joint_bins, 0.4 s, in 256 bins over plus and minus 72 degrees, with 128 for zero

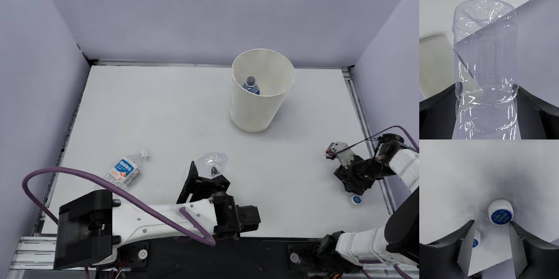R joints -30 90 50 -45 -10 -80, 226 -439 28, 17 12 -98, 77 -63 6, 44. L joints -79 101 70 -71 -54 111, 212 49 159, 77 28 -57, 3 88 47, 61. Camera -27 29 799, 47 0 -88, 2 -100 1

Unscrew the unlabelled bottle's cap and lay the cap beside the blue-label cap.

133 120 133 117 120 132 150 128 128 128 128 128 128 58
